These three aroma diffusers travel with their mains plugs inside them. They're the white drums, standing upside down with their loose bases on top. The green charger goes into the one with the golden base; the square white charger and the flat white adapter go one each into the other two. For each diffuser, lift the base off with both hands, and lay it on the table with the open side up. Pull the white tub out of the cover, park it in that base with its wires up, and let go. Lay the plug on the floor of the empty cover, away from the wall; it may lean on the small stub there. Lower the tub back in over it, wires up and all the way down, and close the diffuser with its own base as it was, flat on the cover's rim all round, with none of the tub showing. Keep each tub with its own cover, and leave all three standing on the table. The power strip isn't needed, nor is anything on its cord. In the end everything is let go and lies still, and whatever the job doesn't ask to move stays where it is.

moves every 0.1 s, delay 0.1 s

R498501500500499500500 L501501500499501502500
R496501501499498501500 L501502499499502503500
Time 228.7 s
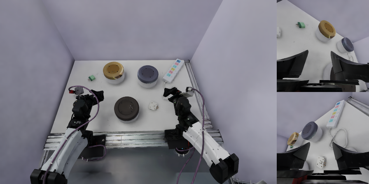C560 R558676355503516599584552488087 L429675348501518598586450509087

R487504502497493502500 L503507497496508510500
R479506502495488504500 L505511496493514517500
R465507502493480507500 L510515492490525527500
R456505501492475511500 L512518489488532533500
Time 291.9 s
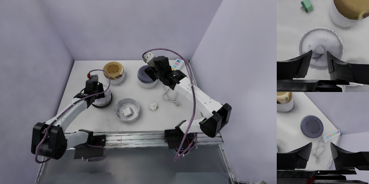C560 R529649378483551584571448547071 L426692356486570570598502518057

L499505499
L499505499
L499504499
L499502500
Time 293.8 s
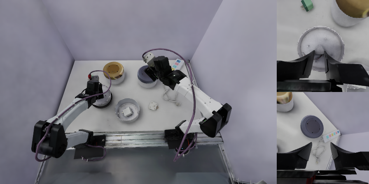C560 R529649378483551584571448547071 L426694356484570570598504519037

L500500500500500500463
L500499500
L500498500
L500494501
L500491502
L500484502499500499490
L500478503497500498490
L501465503494500496490
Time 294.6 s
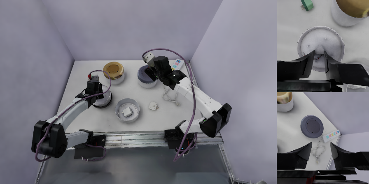C560 R529649378483551584571448547071 L425693355483571569598505519037

L502455505492500494490
L502448504494500493490
L502449499495500494490
L507456492497503495490
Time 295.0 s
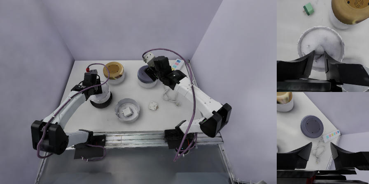C560 R529649378483551584571448547071 L426681358486574565598503518037

L513460489499505496490
L527459487503510496490
L540454485507515495490
L557450479509523494490
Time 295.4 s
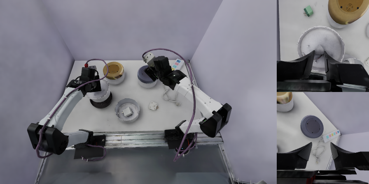C560 R529649378483551584571448547071 L429673356490576564599502514037

L565449474509527493490
L569458468506531494490
L571468463503533496490
L569481457500535499490
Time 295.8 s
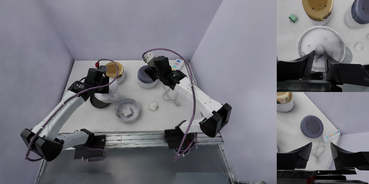C560 R529649378483551584571448547071 L450663349511573568599499486037

L567488453498535500490
L559494455497532501490
L553498459497530502490
L540501470498523501490
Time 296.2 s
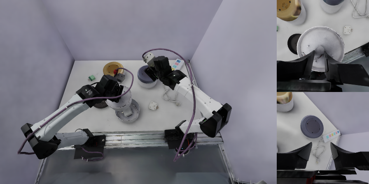C560 R529649378483551584571448547071 L470663335531576557588500452037

L530501477499517500490
L518501488500510498490
L511504494501506497490
L507509499501503497490
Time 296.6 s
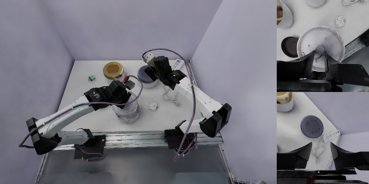C560 R529649378483551584571448547071 L478667328537579549579502438037

L507510500501503496490
L509503501502503495490
L510496503503503494490
L510491503503502493490
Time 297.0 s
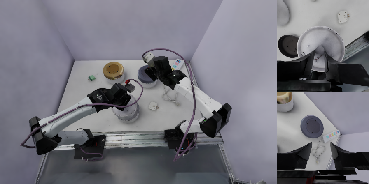C560 R529649378483551584571448547071 L477673327535581547578503438037

L510489503503502493490
L509489502503502494490
L508489501502502494490
L508489501502502494490
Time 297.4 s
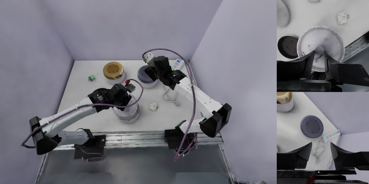C560 R529649378483551584571448547071 L478673327536580548578503437037

L508489501502502494490
L507489501502502495490
L505490501502501496490
L503492501502501497490
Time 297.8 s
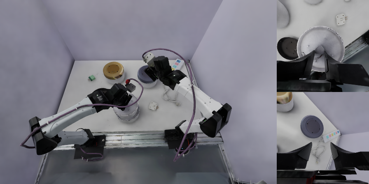C560 R529649378483551584571448547071 L479672327538579548577501437037

L502494501
L501496501
L501498501
hold
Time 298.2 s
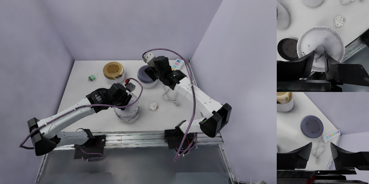C560 R529649378483551584571448547071 L480671328540577549577500436037

hold
L500500500499500502490
L499501500497500504490
L499503500496500506490
L497507499495500508490
L494511497494500508490
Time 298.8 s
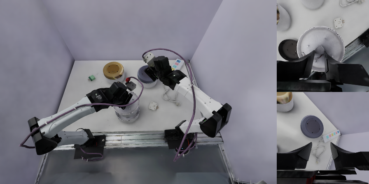C560 R529649378483551584571448547071 L481669329541577549577500436037

L492511495495500507490
L493509495496500506490
L494507496497500505490
L494506496497500504490
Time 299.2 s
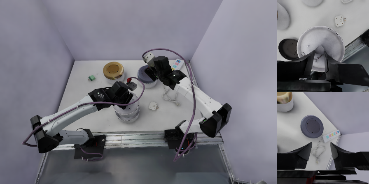C560 R529649378483551584571448547071 L481670328538579547577501436037

L495506497497500504490
L496505497498500503490
L498503499
hold
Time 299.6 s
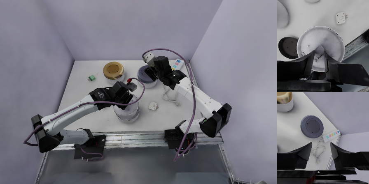C560 R529649378483551584571448547071 L480672327536582545577502436037

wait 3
L501501500
L501502500
L501507500
L501511500
L501516500
L501520500
L501522500
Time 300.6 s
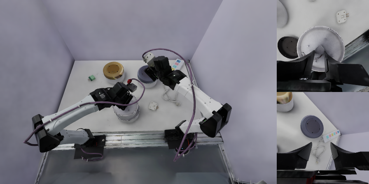C560 R529649378483551584571448547071 L479674327535582545577502436037

L502521501
L503523502
L502526501
L500532500
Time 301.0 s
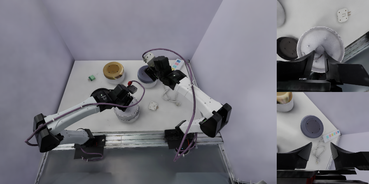C560 R529649378483551584571448547071 L480678328536582545576502435037

L497537498
L494540495498499502490
L492541494497499503490
L489540492496499505490
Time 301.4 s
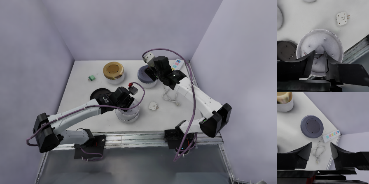C560 R529649378483551584571448547071 L483683329540578548576501435037

L488542492495499506490
L488542492494499507490
L488543492494499507490
L488541491493499508490
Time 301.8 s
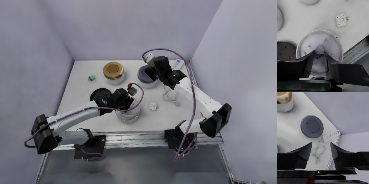C560 R529649378483551584571448547071 L483684329542576550576500435037

L488541491493499508490
L488541491493499508519
L488541492493499508519
L488541492493499509519
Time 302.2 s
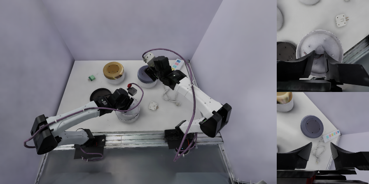C560 R529649378483551584571448547071 L483685330543575551576501435045

L486535489492499509500
L490516492496499504500
L496500497
L498498498
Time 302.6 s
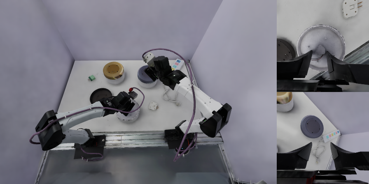C560 R529649378483551584571448547071 L480695328536582545576503435055

L498495498
L499492499
L500489500
L501486500
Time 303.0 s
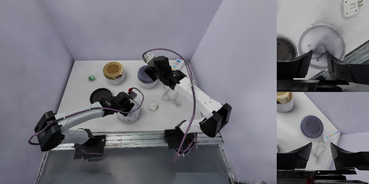C560 R529649378483551584571448547071 L479695327535582545576503435055

L503487501
L504486503
L505487504
L505488504
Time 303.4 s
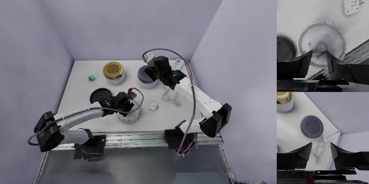C560 R529649378483551584571448547071 L478695326534583544576503435055

L506488504502499497500
L506488504502499497500
L505489504502499497500
L503493503
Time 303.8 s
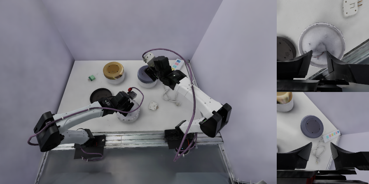C560 R529649378483551584571448547071 L479693327535582545576503436055

L501498501
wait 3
L500496500
L500491500
L497479503500499499500
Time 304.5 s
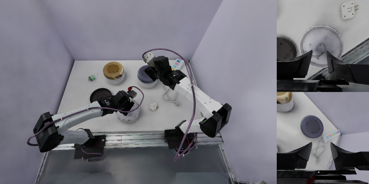C560 R529649378483551584571448547071 L480691327536581546577502436055

L494470506501498498500
L480466517502494495500
L467467528504490493500
L445477541504485493493
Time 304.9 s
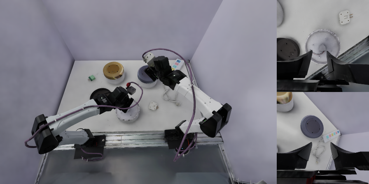C560 R529649378483551584571448547071 L478682331538578549580500439055

L433486547505483495493
L424500547503482499490
L420514543501483501495
L419528536499486503493
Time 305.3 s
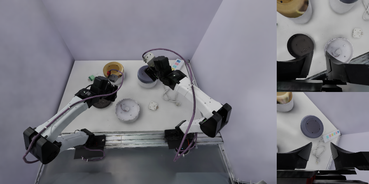C560 R529649378483551584571448547071 L455675346527573562593497463046

L418535533498487504500
L420539529498489504493
L422541527498491503495
L432537522500494502494
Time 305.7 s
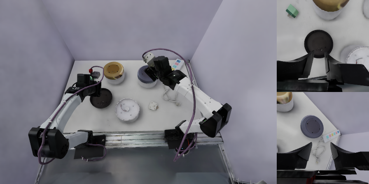C560 R529649378483551584571448547071 L426684354510577563599498486039

L442532518501497502500
L465522514503501501500
L480514511503504501500
L494509507503505501500
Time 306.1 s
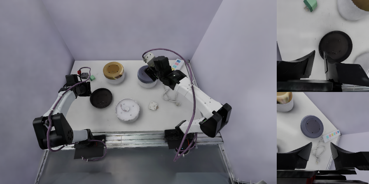C560 R529649378483551584571448547071 L407692358502579562600499497035

L499508505502505500500
L501507503502504500500
L501508502501504500500
L501509501501504500500
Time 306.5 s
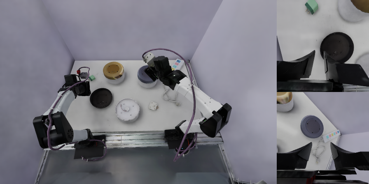C560 R529649378483551584571448547071 L406692359503577563600500496035

L501509501500503500500
L500508500
L500505501
hold
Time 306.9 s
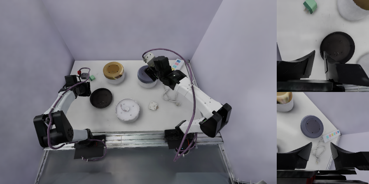C560 R529649378483551584571448547071 L406694359504577563600500494035

hold
hold
hold
hold
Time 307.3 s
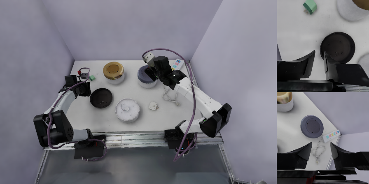C560 R529649378483551584571448547071 L406694360505577564600500493035

L500503499
L499505500
L499512502
L498517504
L498519504
L498518504
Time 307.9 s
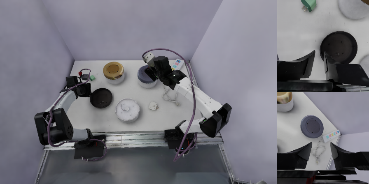C560 R529649378483551584571448547071 L406699360505578562600499493035

L498515505
L499514505503501501500
L499512505503501501500
L499511505
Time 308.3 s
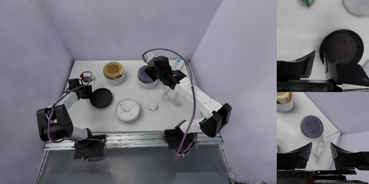C560 R529649378483551584571448547071 L406705359505579562600499493035

L499506505
L499503505
L499500504
L499498503
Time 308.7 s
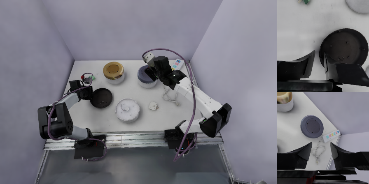C560 R529649378483551584571448547071 L405708360505578563600500492035

L499499502
hold
hold
hold
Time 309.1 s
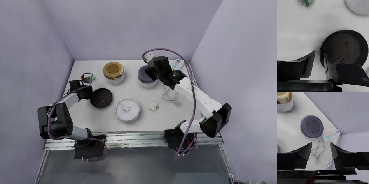C560 R529649378483551584571448547071 L405708360505577563600500492035

hold
L500500500500500500465
L500500500500499500465
L500500500500500500477
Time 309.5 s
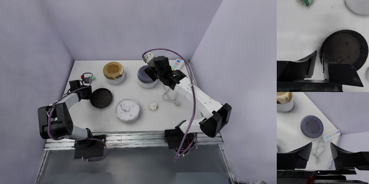C560 R529649378483551584571448547071 L405708361505577564600500492012

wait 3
L499497499
L499494499
L499484499
L499475499
R497500499500498499500 L500466498
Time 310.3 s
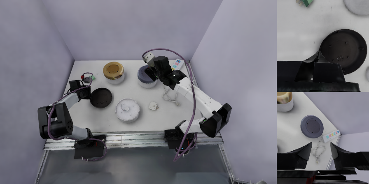C560 R529649378483551584571448547071 L405707360505577563600500492002

R493500498501496499500 L500460499
R479502495505488497500 L501457496
R466503491509480496500 L502457493500499500498
R444508484515468494500 L504454487498498500498
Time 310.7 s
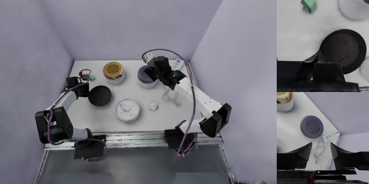C560 R528649377481551584569446548071 L405698361505577564600500492002

R428506479521460493500 L505450483497497499498
R418501474527455493506 L506446479496497499498
R413496472532453494506 L507445475496496499498
R414491465537453496507 L508446471495496498498
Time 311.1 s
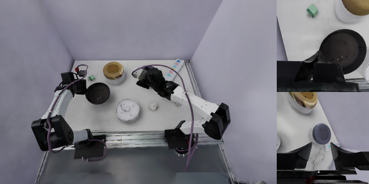C560 R510658369455544578542434562074 L405684358504576565600501493002

R416486460540453498500 L510448468495496498498
R420483451543455500505 L511448466495496498498
R422482445545456502500 L512449464495496498498
R430484439545459504505 L511451464495496498498
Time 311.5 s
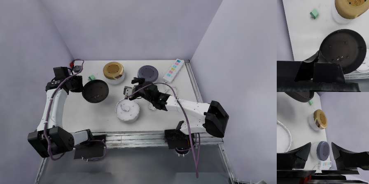C560 R487661356425526561512415551080 L407668353503577564600500495002

R439483436545462505500 L510453464496495499498
R453480443540469508500 L509463467496496499498
R463476450535475510500 L509470470496496499498
R471476467525484509500 L506481476496497499498
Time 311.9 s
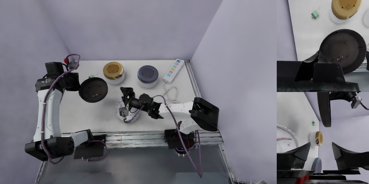C560 R470664338407509535498402521084 L409654346502577564600500497002

R475479480517490508500 L505488482497497499498
R480484490511494506500 L503492487498497499498
R483484495507496505500 L503493490
R488483495505497505500 L503491492
